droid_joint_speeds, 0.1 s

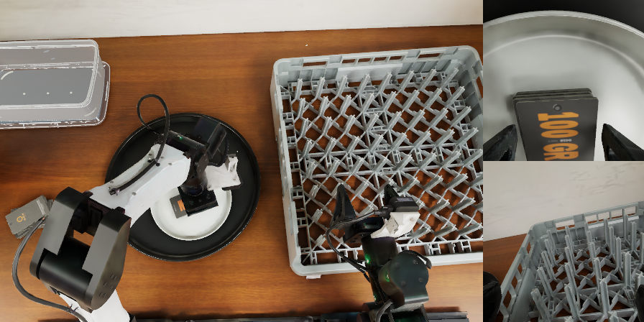R joints 5 1 2 -6 2 14, 242 -230 183, 99 7 -9, 5 -97 -24, 93. L joints -27 108 68 -51 -1 43, 289 98 34, -1 0 -100, -95 -32 1, 59. Camera 23 -7 900, 37 1 -93, -3 -100 -2

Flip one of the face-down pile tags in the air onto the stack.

[0.00, 0.00, 0.00, 0.00, 0.00, 0.00, 0.00, 0.17, -0.50, -0.08, -0.02, 0.00, -0.35, 0.37]
